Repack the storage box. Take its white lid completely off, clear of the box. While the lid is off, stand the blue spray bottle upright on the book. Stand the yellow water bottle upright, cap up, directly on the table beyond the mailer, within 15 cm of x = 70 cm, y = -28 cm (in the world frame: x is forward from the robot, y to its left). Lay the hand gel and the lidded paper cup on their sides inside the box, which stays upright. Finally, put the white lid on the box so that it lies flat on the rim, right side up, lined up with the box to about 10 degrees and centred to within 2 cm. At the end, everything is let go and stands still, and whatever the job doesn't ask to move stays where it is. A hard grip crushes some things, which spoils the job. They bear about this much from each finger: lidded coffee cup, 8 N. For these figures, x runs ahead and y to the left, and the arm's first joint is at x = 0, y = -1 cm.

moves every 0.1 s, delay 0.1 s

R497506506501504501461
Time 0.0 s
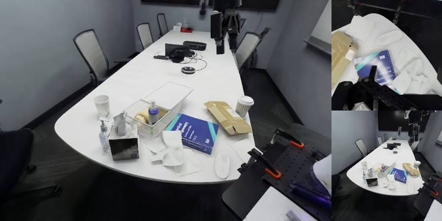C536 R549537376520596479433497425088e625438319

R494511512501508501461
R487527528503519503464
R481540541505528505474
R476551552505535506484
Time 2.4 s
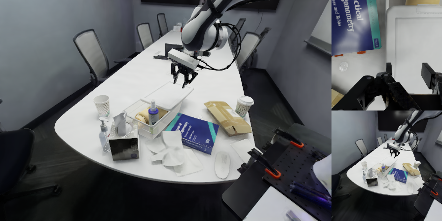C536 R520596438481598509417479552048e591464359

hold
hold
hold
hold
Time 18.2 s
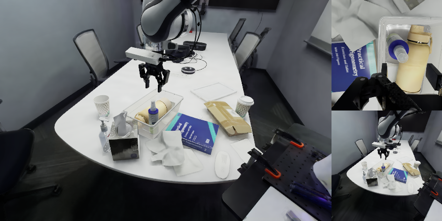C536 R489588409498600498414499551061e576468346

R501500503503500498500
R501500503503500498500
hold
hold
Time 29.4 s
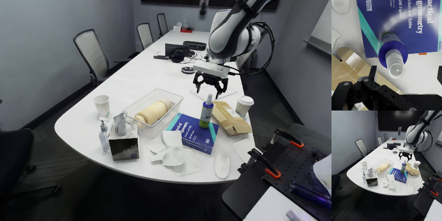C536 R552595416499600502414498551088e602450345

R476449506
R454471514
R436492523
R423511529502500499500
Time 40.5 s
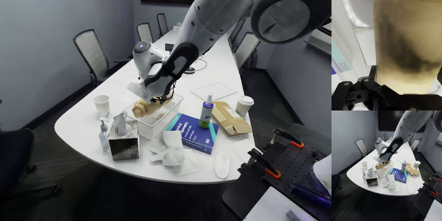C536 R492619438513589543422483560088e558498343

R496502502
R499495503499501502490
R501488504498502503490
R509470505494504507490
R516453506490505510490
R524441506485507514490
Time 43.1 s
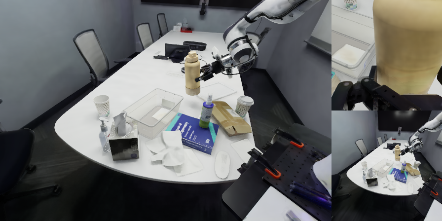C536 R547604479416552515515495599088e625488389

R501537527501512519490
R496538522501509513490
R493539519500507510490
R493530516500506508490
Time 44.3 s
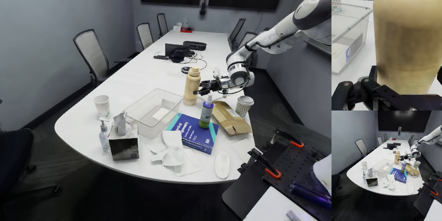C536 R548625484410537523524497597088e630512396

R500504508499505504500
R500504508499505504500
R500504508499505504500
R500504507499504503500
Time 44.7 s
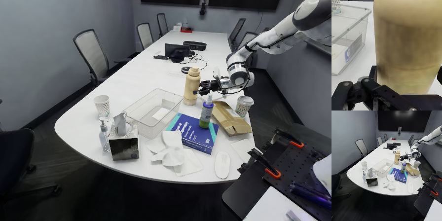C536 R548626485410536524525498597088e630513396

R501504505500503502500
R501504504
R501504502
R502504501
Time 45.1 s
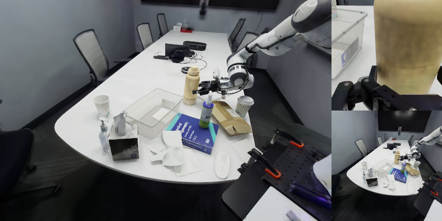C536 R548626486409533526527499596088e630514396

R502504500
R502504500
R502504500
R502504500
R502504500
R502504500
R502504500
R502504500
R502504500
R502504500
R503504500499500496500
R504504499498500493500
R506505499496501487500
R508505498495501482500
R509505497494500480500
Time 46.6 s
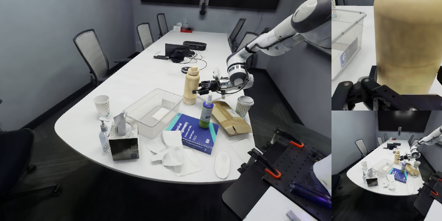C536 R547625487411536527529499596088e629513396

R512506495495499479500
R514507493496499482500
R516508493497499486500
R518509492497499489500
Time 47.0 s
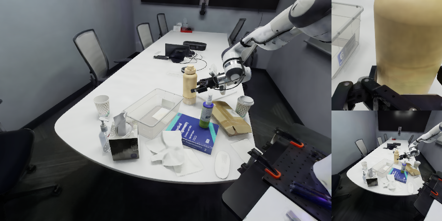C536 R545625488415546526528498596087e625510395

R519509492497499491500
R518509492497499492500
R517508492497499492500
R516508492498499492500
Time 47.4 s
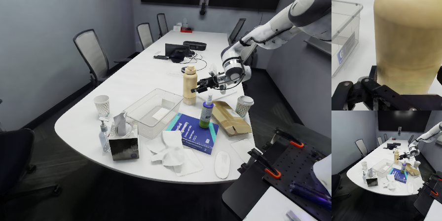C536 R546625488415547526529499596087e624509395

R516508492498499492500
R516508492498499492500
R516508492498499494500
R517508492499499497500
R517507492501499502500
R517507492502499506500
R515506492502499508500
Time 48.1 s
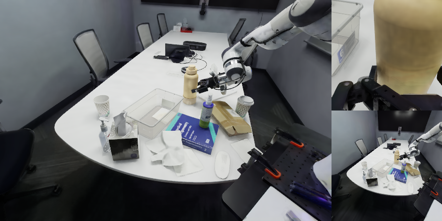C536 R548625487414545526528498596087e626510395

R512505493502499509500
R508503494501499506500
R505504495
R500502494
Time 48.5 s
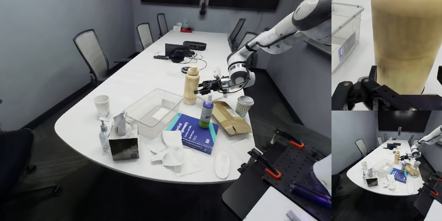C536 R551627487412538527529498596088e630513396

R497499493
R497499493
R498499493
R499500493
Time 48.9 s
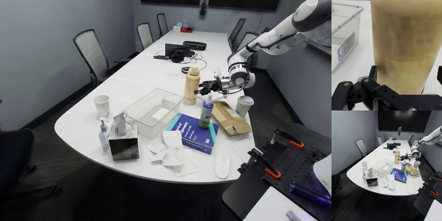C536 R551626487411537527528498596088e630514396

R500501493
R501501493
R501501494
R502500496
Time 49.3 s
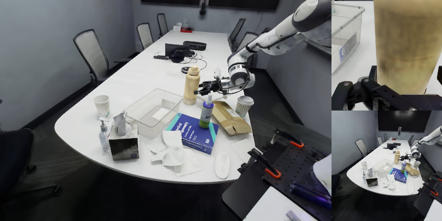C536 R550627486411537526528499596088e630514396

R502499498
R502498499
R502498499
R501498499
R501498498
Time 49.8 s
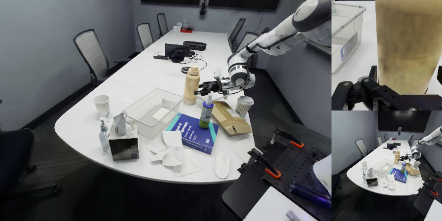C536 R550627486411537526528499596088e631513396

R501498498
R501499498
hold
hold
hold
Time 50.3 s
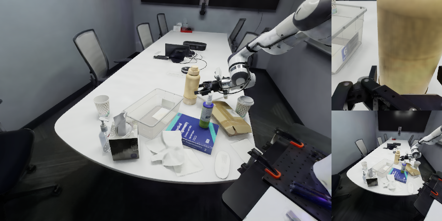C536 R551626486411537526527499596088e631513396

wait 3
R501500500
R503500500
R508499498
R513497497
R521480494
R527464492
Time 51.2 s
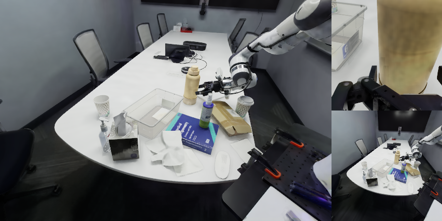C536 R554626485411537526528499596088e633510395

R532451489
R534444486
R547451477500498500500
R559462468500496501500
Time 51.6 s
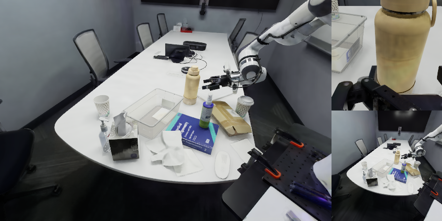C536 R564612484411536526528498596088e640499392

R570472461499495503500
R576478458499495504500
R577483459500496505500
R575485461501495505500
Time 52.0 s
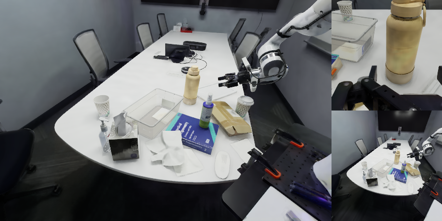C536 R584606474409534521523501597088e648489388

R572492463502495506500
R571498466503494506500
R570506468504495507500
R570512471504495508500
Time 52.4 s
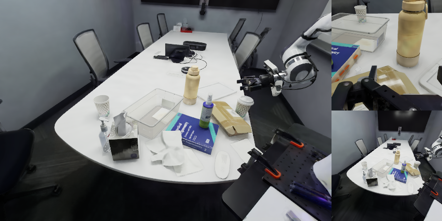C536 R612603459405528516517503598088e662487382

R567520475504495509500
R565527480505495509500
R547542491505496507500
R531555499505496505500
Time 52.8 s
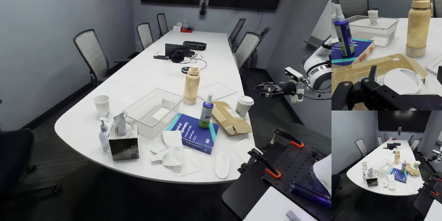C536 R634607448403520512513504599088e671494380

R511566507504497503500
R498572512504497502500
R494567514505498501500
R494560514505498501500
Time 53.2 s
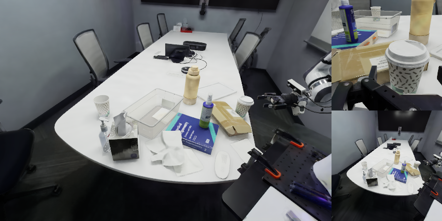C536 R637624446402518511512504599088e676509382

R496546515505498500500
R498534515505499500500
R499521514505499500500
R499513513504499500500
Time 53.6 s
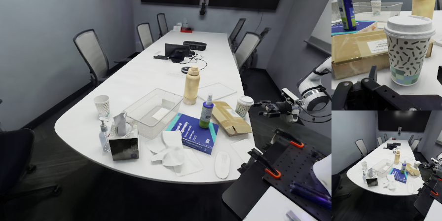C536 R636635447402518511511504599088e675520383

R499509512504499500500
R498507511504499500500
R498507510503499500500
R497508509503499500500
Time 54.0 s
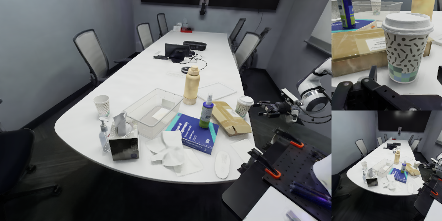C536 R637635448402518510511503599088e675522383

R497507508
R497505506
R499503504
R501500502
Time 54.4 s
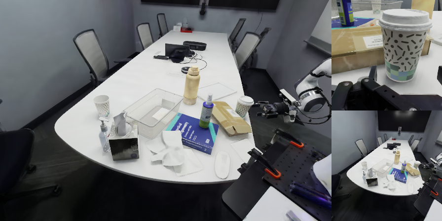C536 R635637449402517510510501599088e675525383

R502499501
R501498500
R501498499
R501498499
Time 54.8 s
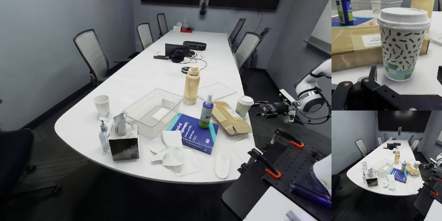C536 R636637450402517510510500600088e674526383

R500498499
R496499499
R491500500
R479502501
R470504501500501500500
R463507502
R461510504499502498500
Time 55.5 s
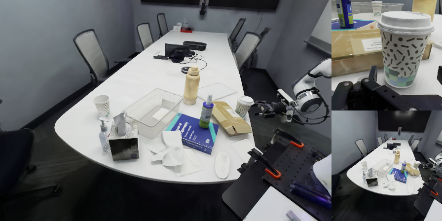C536 R630637450401515508508500600088e673526384

R464510506499503497500
R468509507499504497500
R474508507499504497500
R479507506499504497500
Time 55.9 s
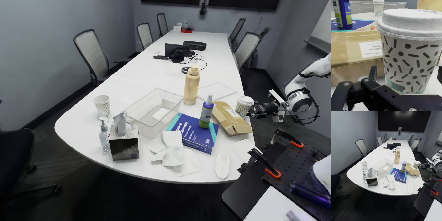C536 R619639450401515507507500600088e670526386

R485505505499504498500
R489505505499504498500
R493504505500504498500
R496504505500505497500
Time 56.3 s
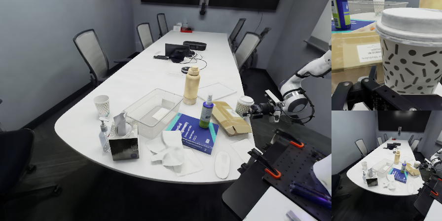C536 R616639450401515507507500600088e669526386

R497504505499505497490
R497504504499504497490
R497503504499504498493
R497503505499504498500
